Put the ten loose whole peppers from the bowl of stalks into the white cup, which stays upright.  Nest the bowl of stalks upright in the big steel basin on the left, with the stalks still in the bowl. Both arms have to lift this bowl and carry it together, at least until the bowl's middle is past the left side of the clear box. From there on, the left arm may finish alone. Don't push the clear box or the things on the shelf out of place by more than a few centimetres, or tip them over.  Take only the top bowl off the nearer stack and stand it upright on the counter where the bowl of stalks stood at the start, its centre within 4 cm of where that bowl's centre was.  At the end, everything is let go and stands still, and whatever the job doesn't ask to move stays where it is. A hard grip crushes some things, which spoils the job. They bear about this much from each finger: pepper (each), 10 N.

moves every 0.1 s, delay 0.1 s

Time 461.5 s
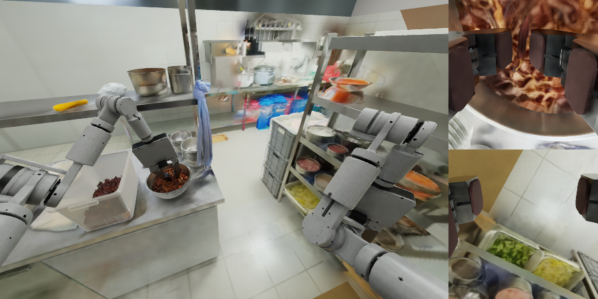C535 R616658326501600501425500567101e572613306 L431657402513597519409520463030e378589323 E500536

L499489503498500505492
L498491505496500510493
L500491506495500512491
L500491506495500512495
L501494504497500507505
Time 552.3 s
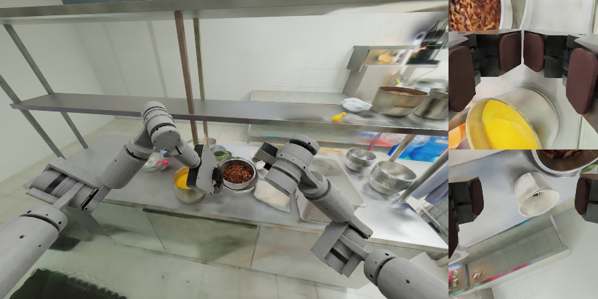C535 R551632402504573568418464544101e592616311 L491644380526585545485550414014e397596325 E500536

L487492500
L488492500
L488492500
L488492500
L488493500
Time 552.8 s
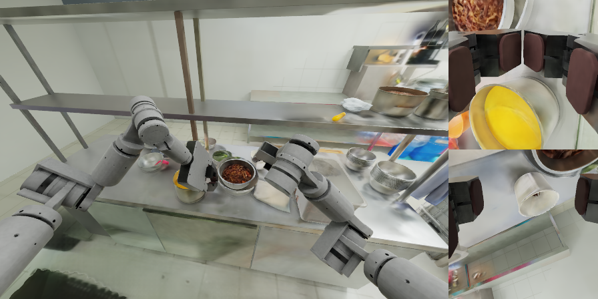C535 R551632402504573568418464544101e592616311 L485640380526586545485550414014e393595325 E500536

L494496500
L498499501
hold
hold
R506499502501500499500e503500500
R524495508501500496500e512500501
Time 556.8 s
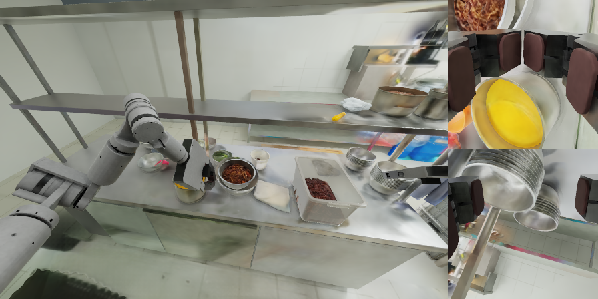C535 R716634388536569563407525525101e673615260 L483637380525585545485550415014e391592325 E500536

R520516544505497504500e494500515
R522517544505497504500e494500517
R519515536504499504500e495499516
R512509523503500502500e496499511
R505504509e498500504
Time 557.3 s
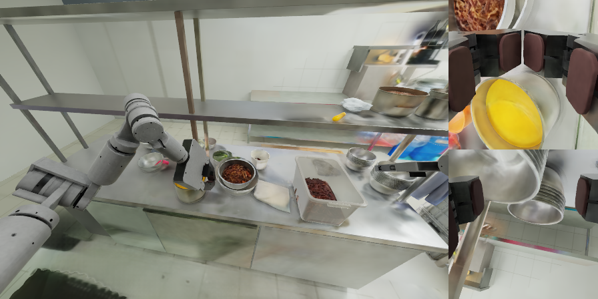C535 R726642408529566569404518523101e671615267 L483637380525585545485550415014e391592325 E500536

R501502501
hold
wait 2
R501502506500500500460
R502505511500500500460
R502505513500500501487
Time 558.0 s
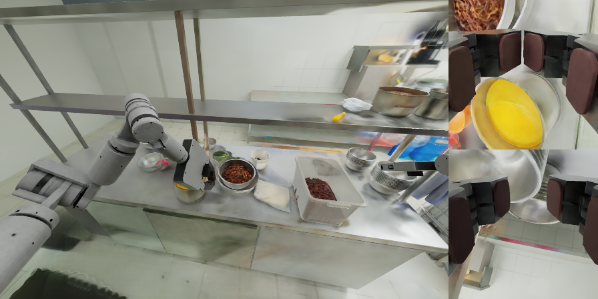C535 R726643411529566569404517523056e670615269 L483637380525585545485550415014e391592325 E500536

R502504509500500501474
R502504510500500500505
R502505512
R501505513
R501504509500500500509
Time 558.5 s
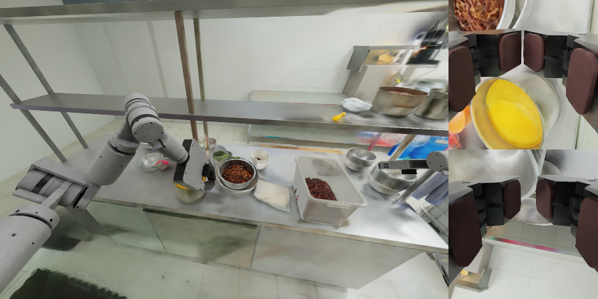C535 R727646417528566569404517523033e668613273 L483637380525585545485550415014e391592325 E500536

R502504509
R502505512
R502505513500500500512
R501504510
R502507506
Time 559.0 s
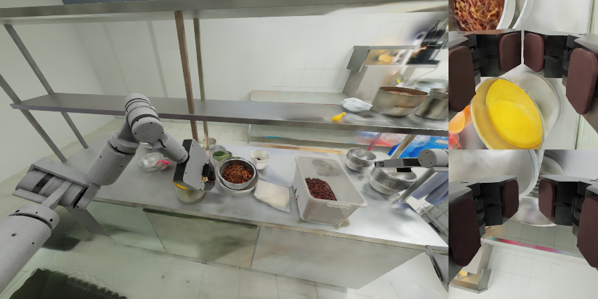C535 R728649423528566569404517523033e667612278 L483637380525585545485550415014e391592325 E500536

R502511505500500500505
R502512504
R501511504500500500508
R501510504
R500506503
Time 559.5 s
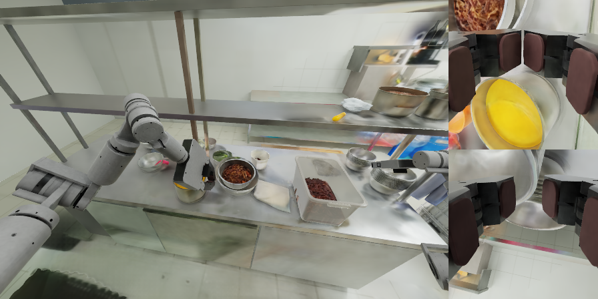C535 R729653426528566570404517523032e665613279 L483637380525585545485550415014e391592325 E500536

R500502501
R500501501500500500489
R501501501500500500485
R500500500
R500500500500500500508
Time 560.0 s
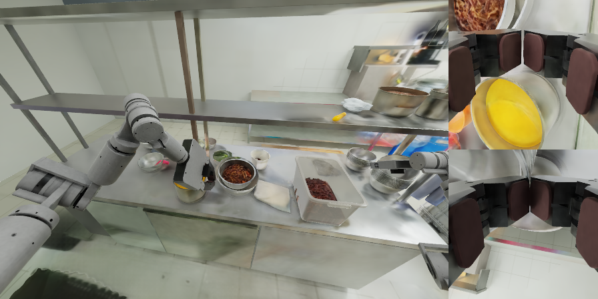C535 R729655427528566570404516523017e665613280 L483637380525585545485550415014e391592325 E500536

hold
hold
hold
hold
hold
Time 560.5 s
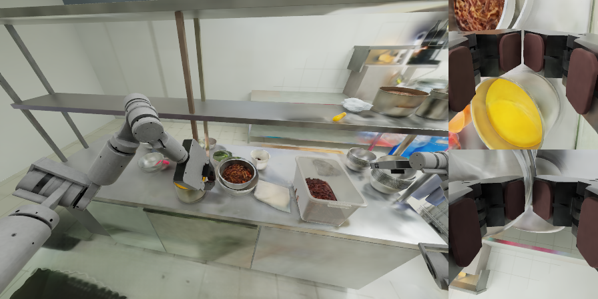C535 R729655427528566570404517523018e665613280 L483637380525585545485550415014e391592325 E500536

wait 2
R500500501
R501502502500500500490
R501502502500500500490
R501502502
R501502503
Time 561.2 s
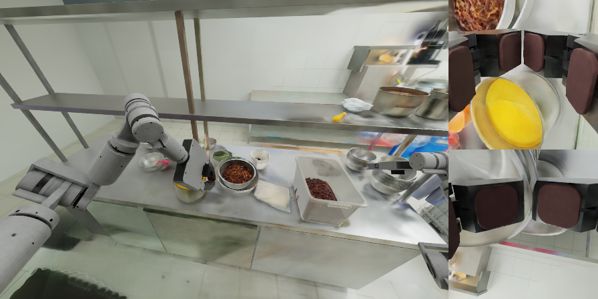C535 R730656427528566569404516523003e665613280 L483637380525585545485550415014e391592325 E500536

R501501502500500500507
hold
R500498500
R499496500
R500492500
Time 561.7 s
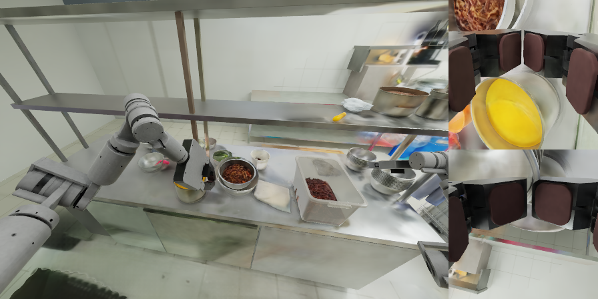C535 R730655428528566570404517523004e665612281 L483637380525585545485550415014e391592325 E500536

R500489500
R500486501
R500485501
R501486501
R501493500
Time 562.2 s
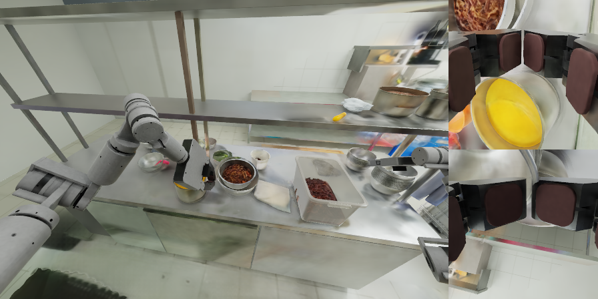C535 R730650428528566570404517523004e665611282 L483637380525585545485550415014e391592325 E500536

R500498500
hold
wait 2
R500494500
R500488500
R500484501
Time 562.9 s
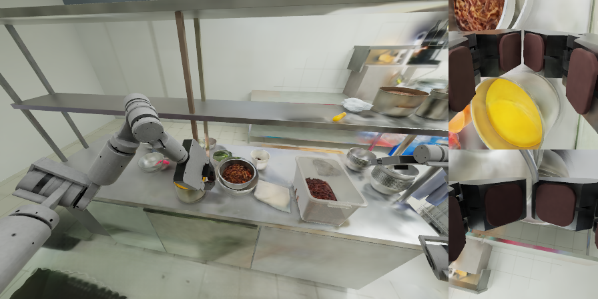C535 R730648427528566569404517523004e665609283 L483637380525585545485550415014e391592325 E500536

R500484501
R500484501
R500491500
R500490500
R500487500
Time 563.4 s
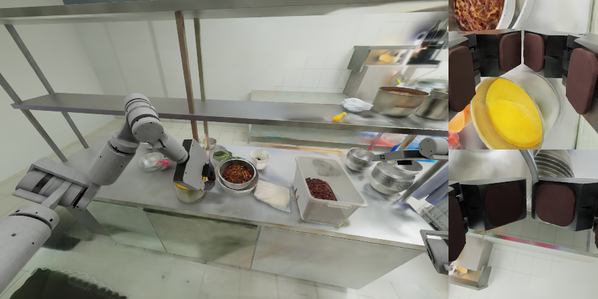C535 R730641428528566569404517523004e666607285 L483637380525585545485550415014e391592325 E500536

R500484501
R500485501
R500485501
R501490501
R500496500
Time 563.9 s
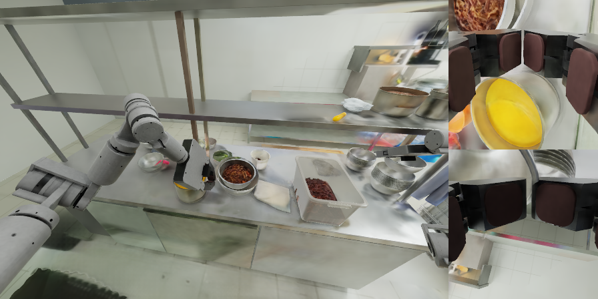C535 R730634428528566570404517523004e667604287 L483637380525585545485550415014e391592325 E500536

hold
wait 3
R496500500501499500500e501502496
R485500498502495500500e505509485
R469501493504491499500e510516470
R454499487505487498500e513520456
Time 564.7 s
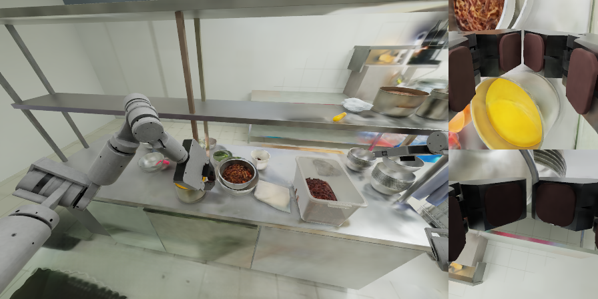C535 R724634428525564572403517518004e668606282 L483637380525585545485550415014e391592325 E500536

R441499481504484498500e515518450
R434497476504483498500e514513448
R433496473503484498500e513508450
R441498474502486498500e510503460
R462499483501491499500e506501475
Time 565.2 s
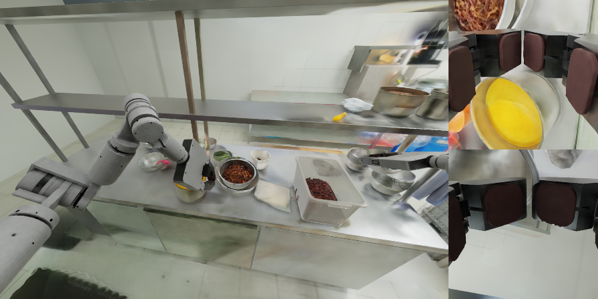C535 R692632417504558582402519492004e675613260 L483637380525585545485550415014e391592325 E500536

R486501492e503500490
R498500498
hold
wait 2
R496509495499499500500e498504496
R486534482497495500500e494513484
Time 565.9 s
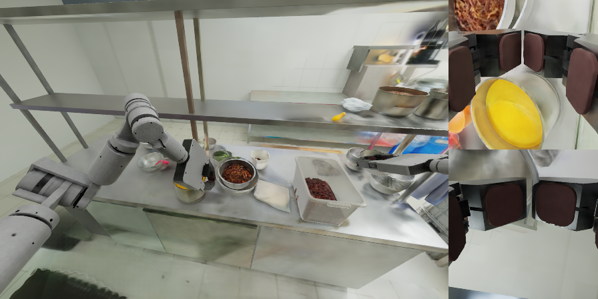C535 R685632414499557582403519486004e676614252 L483637380525585545485550415014e391592325 E500536

R477560464494490500500e489522468
R476575447493489501500e486525456
R481573439494490501500e484523449
R488561442494492501500e485517453
R495538461496496500500e490509469
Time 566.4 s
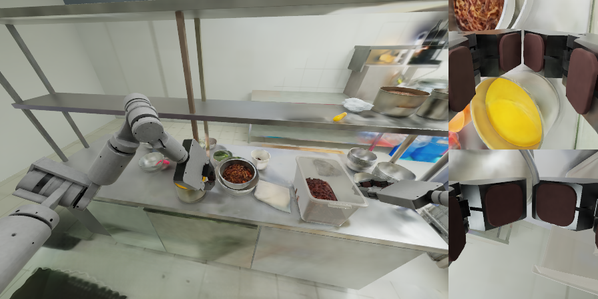C535 R677662390487565575407518468004e671623236 L483637380526585545485550415014e391592325 E500536

R499515484e496503486
R499503496
hold
hold
hold
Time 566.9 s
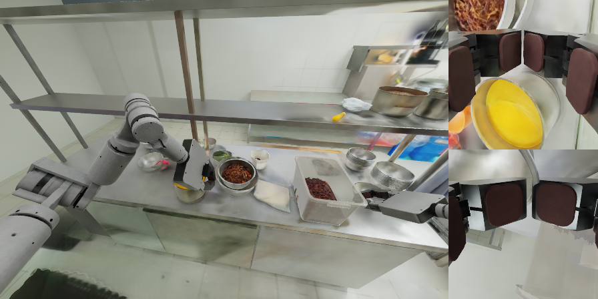C535 R675669384485567573408517465004e668625229 L483637380525585545485550415014e391592325 E500536

hold
R500506500
R500512500
R499511500
R500509499
R500510500
R500510500
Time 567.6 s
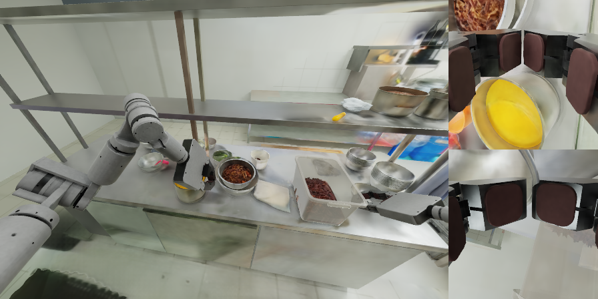C535 R674672384485566574408517465004e667626228 L483637380525585545485550415014e391592325 E500536

R499507500
R499505500
R500504500
R500501498500500500508
R500498497500500500508
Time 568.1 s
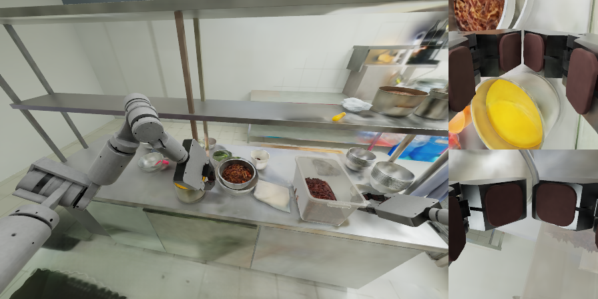C535 R675675384485566574408517465008e666627228 L483637380525585545485550415014e391592325 E500536

R501498497500500500508
R501498496500500500511
R501497497500500500510
R501497497500500500512
R500498497500500500514
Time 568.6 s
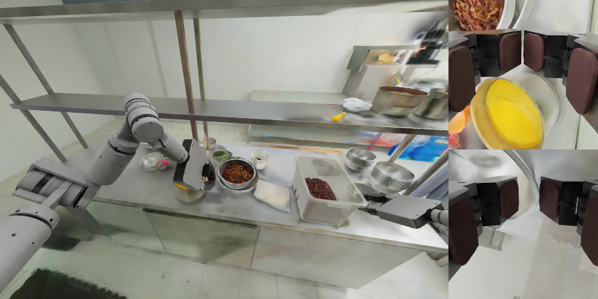C535 R675675383485566574408518466022e666627226 L483637380525585545485550415014e391592325 E500536

R500498498500500500520
R501494497
R501489495500500500507
R502488495
R502488495
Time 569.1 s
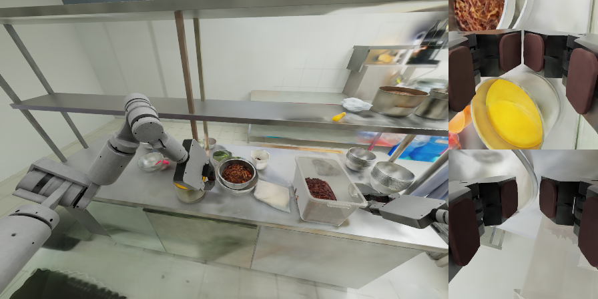C535 R676672381485566574408518466035e667626225 L483637380525585545485550415014e391592325 E500536

R501487495
R501487494
R502487494500500500509
R502487494
R501491496
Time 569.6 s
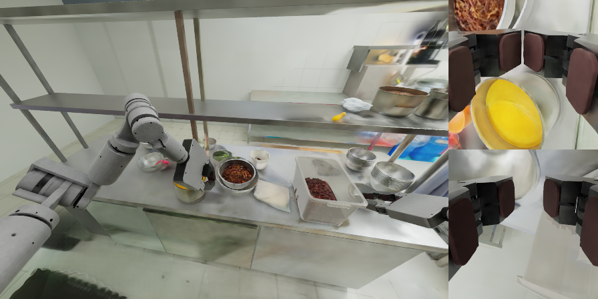C535 R676665378485566574408518466035e669624223 L483637380525585545485550415014e391592325 E500536

R501496498500500500512
hold
hold
hold
hold
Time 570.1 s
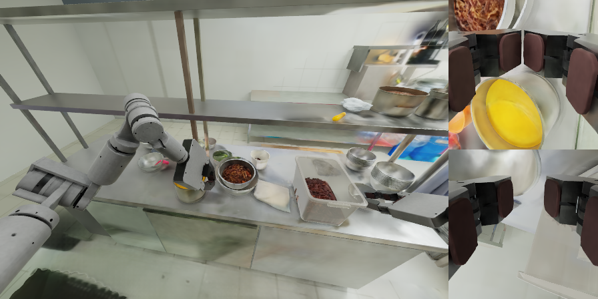C535 R676663378485566574408518466035e669623223 L483637380525585545485550415014e391592325 E500536

R500500500500500500509
hold
hold
R500500500500500500512
hold
